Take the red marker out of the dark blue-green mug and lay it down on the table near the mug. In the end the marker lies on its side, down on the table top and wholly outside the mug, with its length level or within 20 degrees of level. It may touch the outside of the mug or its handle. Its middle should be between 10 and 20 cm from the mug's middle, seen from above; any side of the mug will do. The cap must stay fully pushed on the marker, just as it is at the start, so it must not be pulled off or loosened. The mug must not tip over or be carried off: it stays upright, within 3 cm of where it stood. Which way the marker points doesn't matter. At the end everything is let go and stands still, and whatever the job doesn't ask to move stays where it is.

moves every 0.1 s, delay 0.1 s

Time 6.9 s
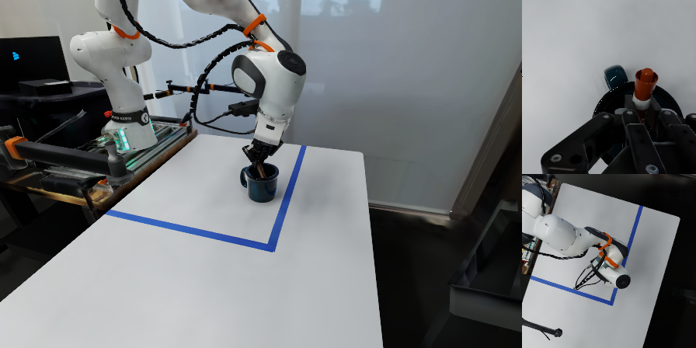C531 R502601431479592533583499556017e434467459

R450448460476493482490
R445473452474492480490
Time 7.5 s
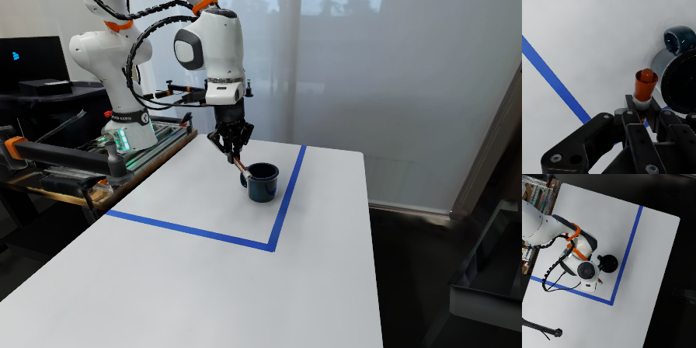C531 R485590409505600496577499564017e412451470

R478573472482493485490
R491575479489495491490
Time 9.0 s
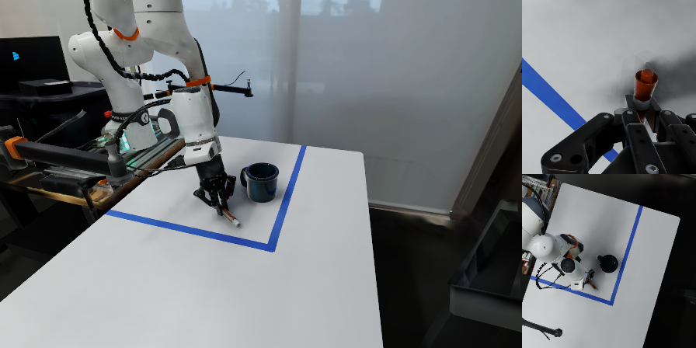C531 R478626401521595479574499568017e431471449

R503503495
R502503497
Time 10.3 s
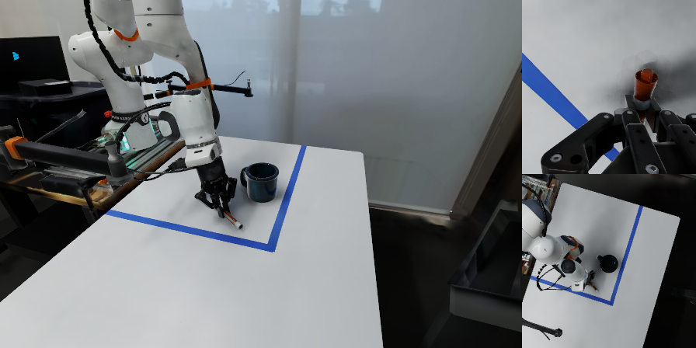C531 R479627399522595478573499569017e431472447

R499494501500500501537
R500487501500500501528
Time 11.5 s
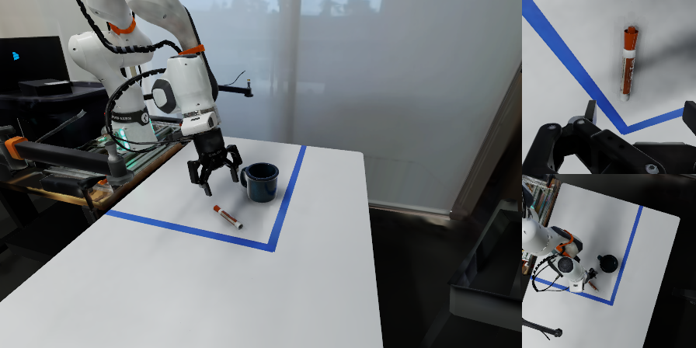C531 R480606399523595477572499569089e419458459

R493495504
R494494503
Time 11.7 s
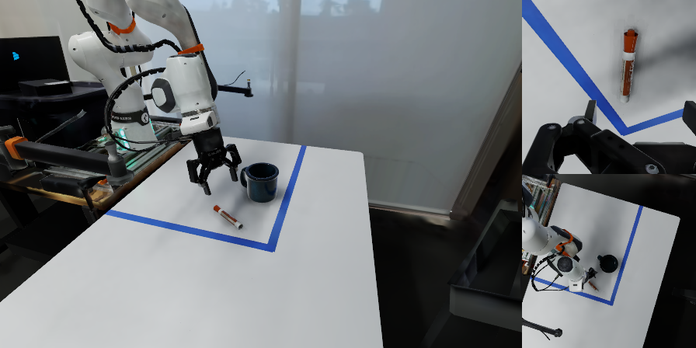C531 R479606399522595477572499569089e419457459

R496494503
R497494503
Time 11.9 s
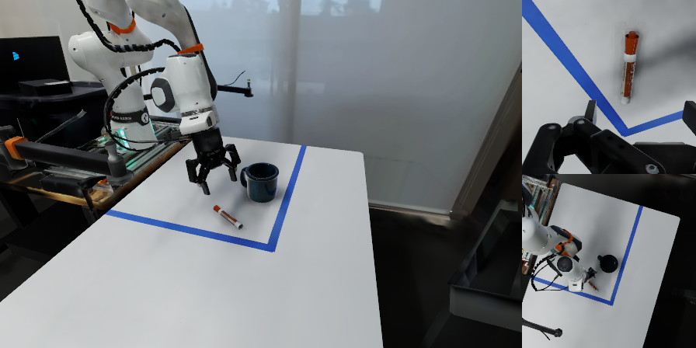C531 R479605399522595477572500569089e418457460

R498496502
R499498501
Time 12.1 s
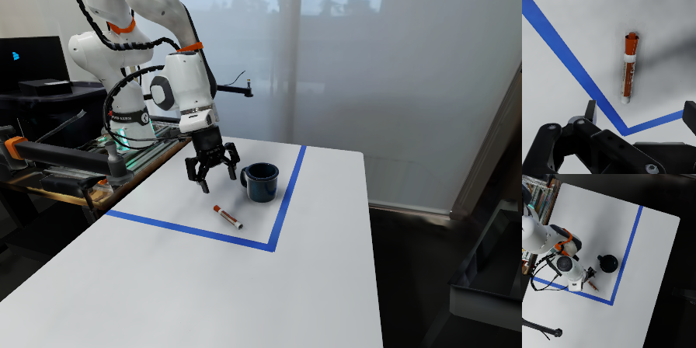C531 R478604400522595477572500569089e418456461

hold
hold
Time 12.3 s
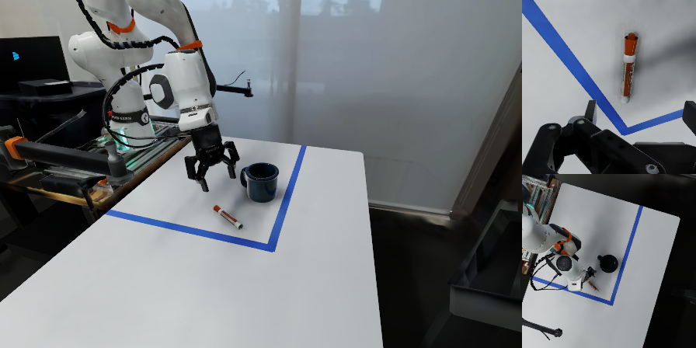C531 R478604400522595477572500569089e417456461

R501502499
R501502499
R501502499
R501502499
R501502499
R501502499
R501502499
R501502499
R501502499
R501502499
R502501499
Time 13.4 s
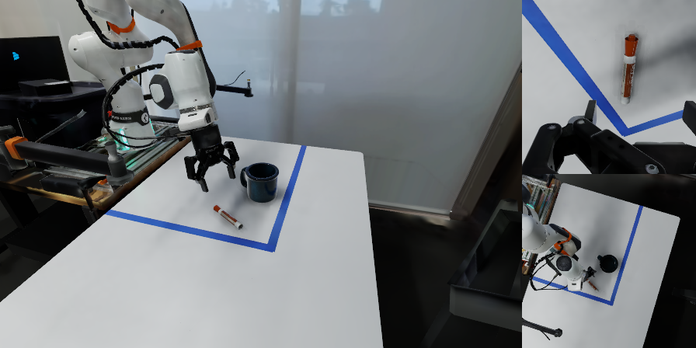C531 R478604400521595478572500569089e417456461

R502500498
R502500498
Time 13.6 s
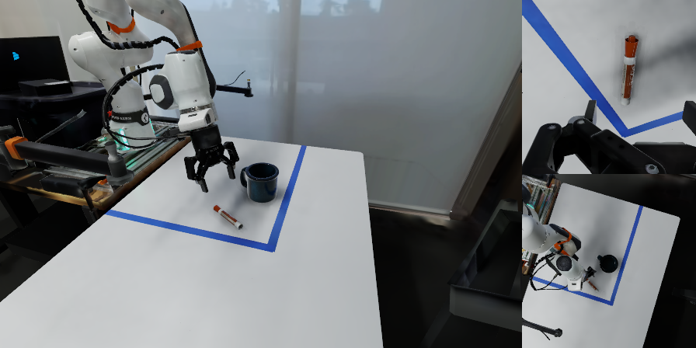C531 R478604400521595478572500569089e417456461

R502500498
hold
hold
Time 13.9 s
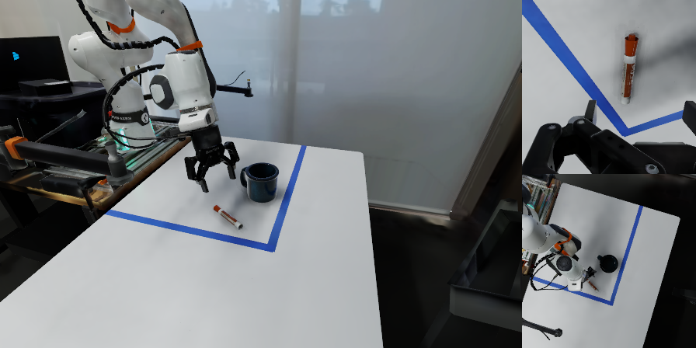C531 R478604400521595478572500569089e417456461

hold
hold
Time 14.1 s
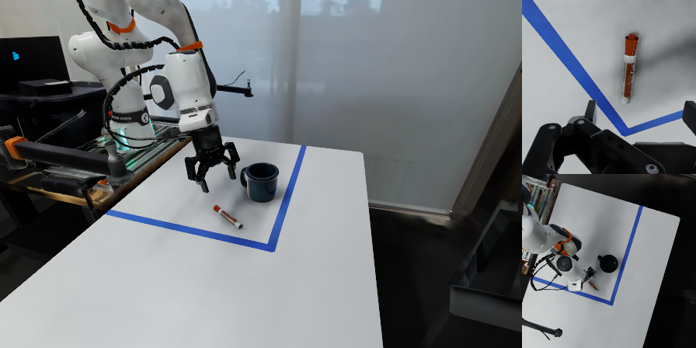C531 R478604400521595478572500569089e418456461

done
